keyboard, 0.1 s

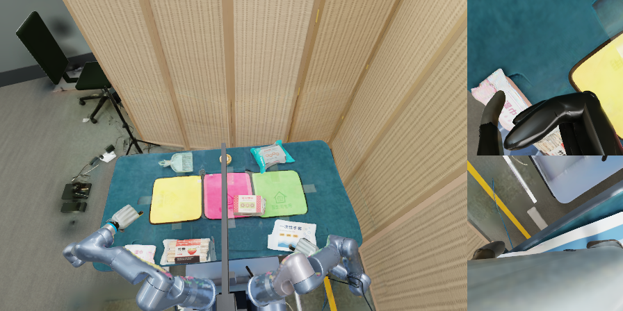R 317 1311 327, 2 99 14, -88 -5 48, 104, tips -13 66 140, -17 158 142, -28 81 97, -43 83 85, -57 80 72. L -532 1191 440, -2 100 2, 58 0 82, 100, tips 14 65 141, 19 154 143, 37 80 103, 46 81 82, 59 86 68. Camera 1328, -2 82 57, 100 2 0

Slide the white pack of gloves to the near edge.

R> w2 q1 L> z3
